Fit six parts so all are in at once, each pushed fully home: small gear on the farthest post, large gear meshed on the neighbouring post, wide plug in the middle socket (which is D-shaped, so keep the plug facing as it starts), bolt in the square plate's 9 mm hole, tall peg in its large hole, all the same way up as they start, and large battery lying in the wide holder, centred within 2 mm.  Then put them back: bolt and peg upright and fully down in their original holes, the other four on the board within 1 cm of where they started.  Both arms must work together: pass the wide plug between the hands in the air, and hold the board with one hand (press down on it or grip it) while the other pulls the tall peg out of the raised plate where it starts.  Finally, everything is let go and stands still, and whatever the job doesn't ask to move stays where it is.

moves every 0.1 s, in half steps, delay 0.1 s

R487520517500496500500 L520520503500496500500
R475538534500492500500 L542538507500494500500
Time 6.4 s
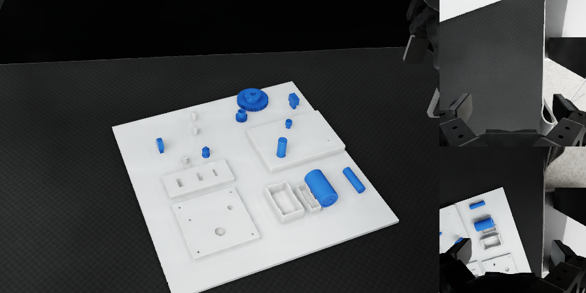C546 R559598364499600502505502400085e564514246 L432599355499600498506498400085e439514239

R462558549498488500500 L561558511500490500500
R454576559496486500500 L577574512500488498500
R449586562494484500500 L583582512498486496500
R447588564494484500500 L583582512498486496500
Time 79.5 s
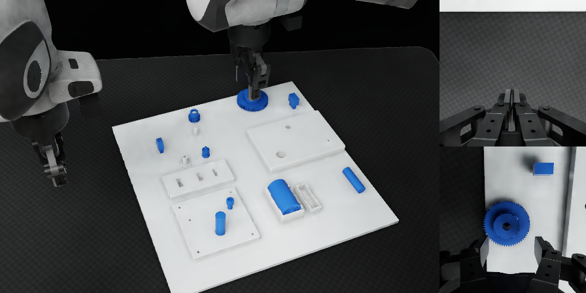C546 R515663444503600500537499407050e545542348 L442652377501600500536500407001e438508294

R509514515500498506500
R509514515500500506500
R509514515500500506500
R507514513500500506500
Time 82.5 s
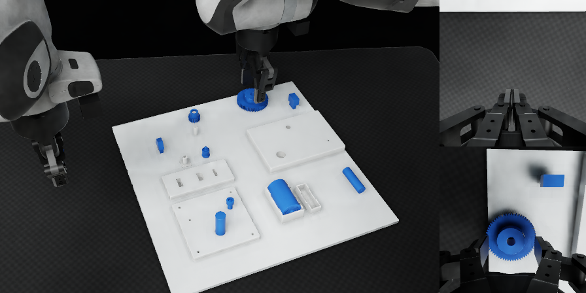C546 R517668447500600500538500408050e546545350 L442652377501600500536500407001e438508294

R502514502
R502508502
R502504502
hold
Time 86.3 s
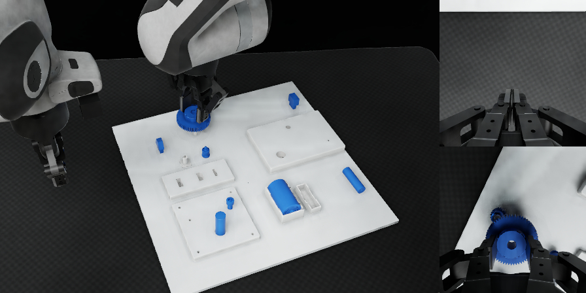C546 R489663426494600506576508436031e541534340 L442652377501600500536500407001e438508294

R512498479504492494490
R513500481504492494490
R511498483504492494490
R511496485502492494490
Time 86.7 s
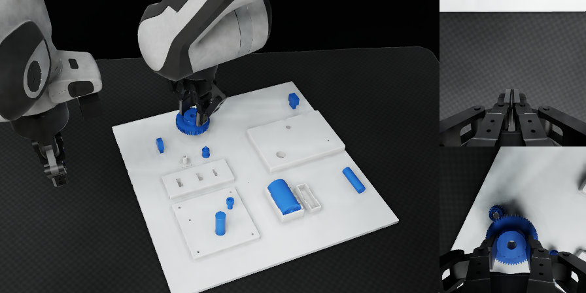C546 R489664425494600507577509437031e541534340 L442652377501600500536500407001e438508294

R511494487502494494490
R511492487502494494490
R511492487502494494490
R511492487502494494490
R511492487502494494490
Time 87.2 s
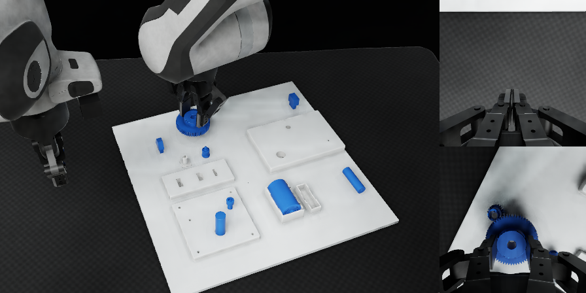C546 R490664425494600507578509438031e541533340 L442652377501600500536500407001e438508294

R509490489502496496490
R507488490
R506490494
R504494498
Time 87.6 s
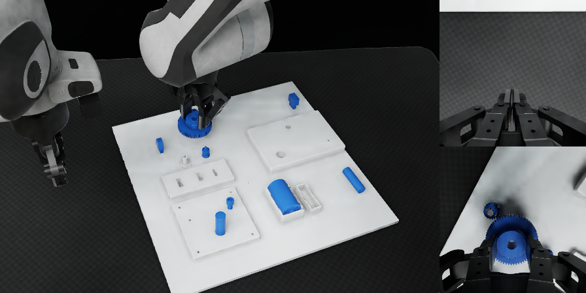C546 R490664423496600507579508440031e541532339 L442652377501600500536500407001e438508294

hold
R502502504
R500504504
R498504504
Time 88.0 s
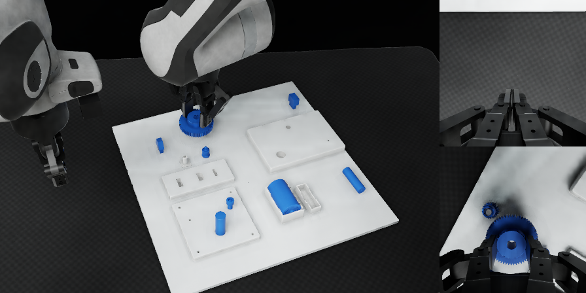C546 R491663423496600508579508440031e542531338 L442652377501600500536500407001e438508294

R498504502
R496504502
R496504502
R498504502
R498504504
R498504504
R498508504
R498510504
R498512504
R498514504
R498514504
R498514506
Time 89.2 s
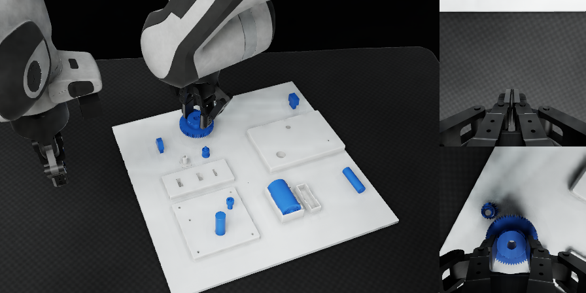C546 R491663423496600508579508440031e541532339 L442652377501600500536500407001e438508294

R495512508
R495510510
R493510510
R493510512
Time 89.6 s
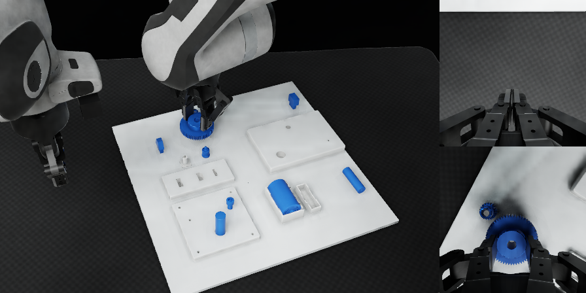C546 R491664423496600508579508440031e541532339 L442652377501600500536500407001e438508294

R493512512
R493514512
R495514512
R495512512
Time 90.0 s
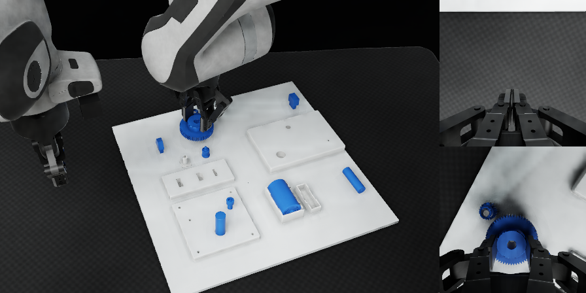C546 R491665423496600508579508440031e541533339 L442652377501600500536500407001e438508294

R495510512
R495510512
R495510512
R495510510
R496510506
R498504504
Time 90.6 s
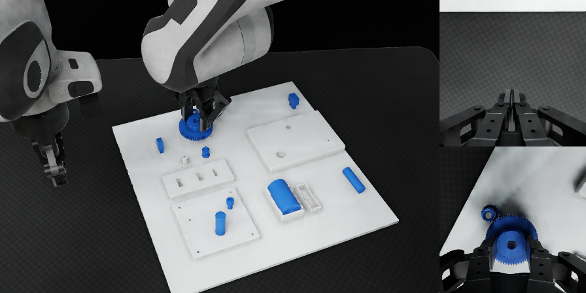C546 R491666424496600508579508440031e541533340 L442652377501600500536500407001e438508294

hold
R500492500
R500490500
R500490500
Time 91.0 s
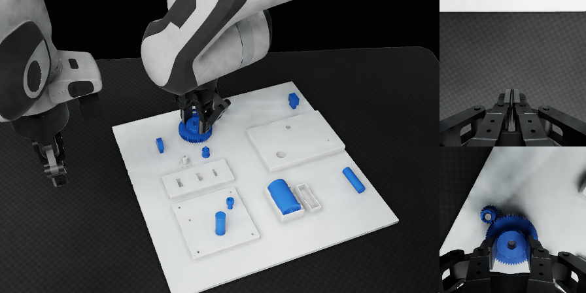C546 R490668424496600507579508439031e540535341 L442652377501600500536500407001e438508294

R500490500
R500490500
R500490500
R500490500
R500490500
R500498500496500498490
R500504500492500495490
R500512500488500493490
R500522500484500493490
R500526500486500493490
